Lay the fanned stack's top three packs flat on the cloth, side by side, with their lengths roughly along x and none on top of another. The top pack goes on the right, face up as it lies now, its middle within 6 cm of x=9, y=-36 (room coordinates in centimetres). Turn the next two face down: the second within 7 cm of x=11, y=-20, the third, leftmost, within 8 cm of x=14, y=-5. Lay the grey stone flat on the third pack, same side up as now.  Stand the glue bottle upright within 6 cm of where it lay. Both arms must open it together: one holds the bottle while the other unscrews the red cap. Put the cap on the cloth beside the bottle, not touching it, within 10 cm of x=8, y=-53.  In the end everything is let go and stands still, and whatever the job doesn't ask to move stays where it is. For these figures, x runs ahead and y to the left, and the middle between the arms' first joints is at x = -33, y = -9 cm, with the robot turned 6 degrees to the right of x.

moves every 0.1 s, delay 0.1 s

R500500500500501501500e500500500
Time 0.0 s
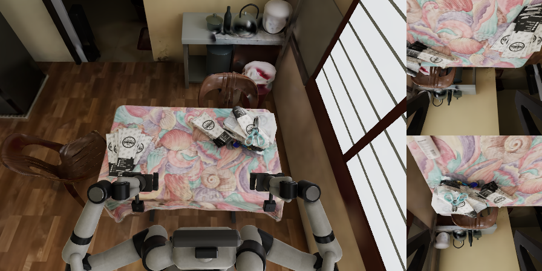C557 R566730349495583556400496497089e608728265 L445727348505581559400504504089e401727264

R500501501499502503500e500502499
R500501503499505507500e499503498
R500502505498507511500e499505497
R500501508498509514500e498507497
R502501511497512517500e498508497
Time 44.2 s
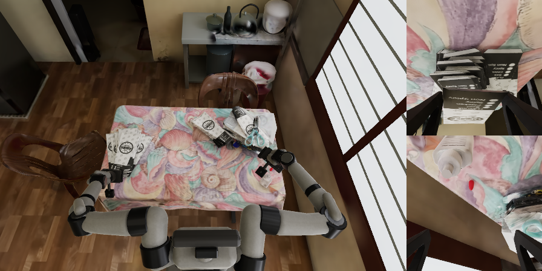C557 R596778391523594524428500570089e610702298 L387806388502583556400500503061e402710299

L499506493
L499504496
L499501498
L499501498
hold
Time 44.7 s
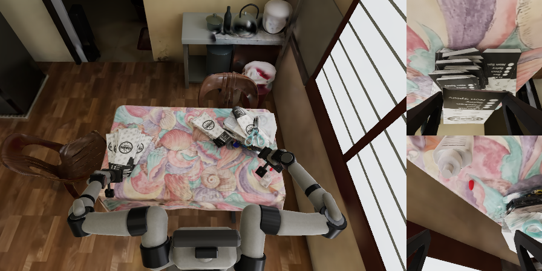C557 R596778391523594524428500570089e610702298 L387807386501584554400500502061e402710299

hold
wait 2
L515501497
L530501495
L537500496501499499490
L534495501502498499490
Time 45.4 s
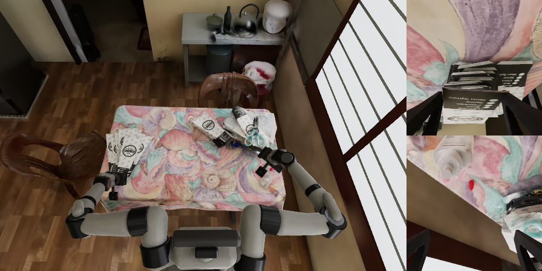C557 R596778391523594524428500570089e610702298 L397810383501585552400499503061e401708297

L532495500502497500490
L531497498
L534498498
L534497498501498499490
L534497499501498498490e498503496
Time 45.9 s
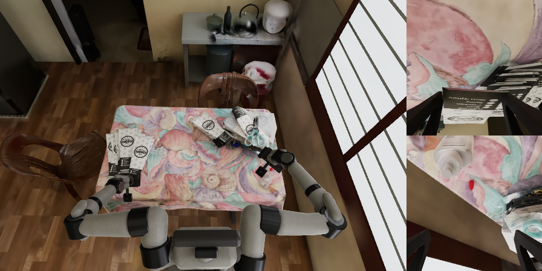C557 R596778391523594524428500570089e610702298 L413810381499585553400498500061e401706296

L535498498501498498490e497506496
L533501495
L533504492499498499490
L535502495500498499490
L538501497501497498490
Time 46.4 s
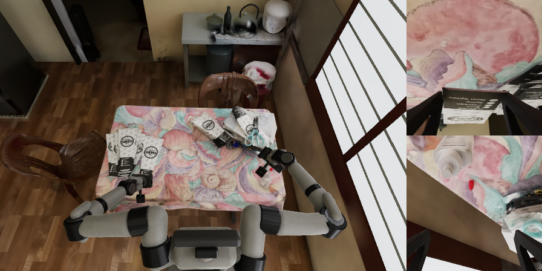C557 R596778391523594524428500570089e610702298 L429809380497584554400497498061e401708295

L539501497501498498490
L538501496
L539501496500498498490
L538501496500498497490
L538502496e502521503
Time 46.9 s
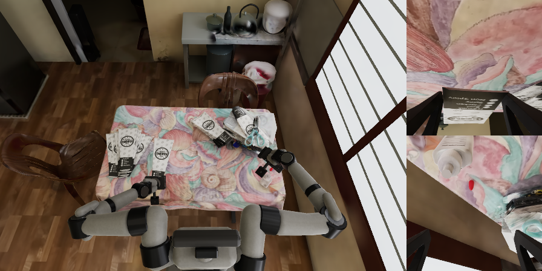C557 R596778391523594524428500570089e610702298 L447809378496584554400499496061e402713297

L538503494e503524503
L538504494499499498490
L538501496500498499490
L539501496
L541502495
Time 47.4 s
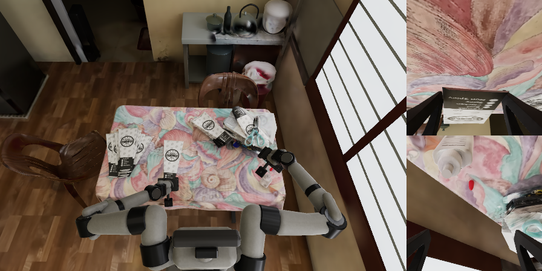C557 R596778391523594524428500570089e610702298 L464810375495584553400499493061e405723300

L539501496501499498490
L539500497
L539501495500499498490
L539501495e516531505
L539502496500498499490e518533504
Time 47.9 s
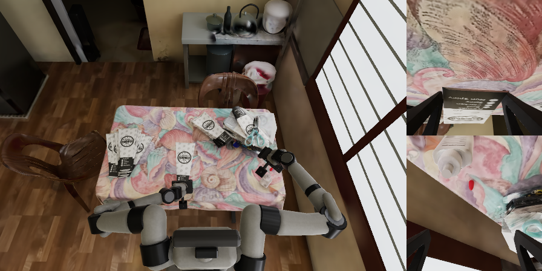C557 R596778391523594524428500570089e610702298 L481812372494584553400499491061e411734304

L539502495
L539501497501498498490
L537502497
L538504493
L538502495500499498490
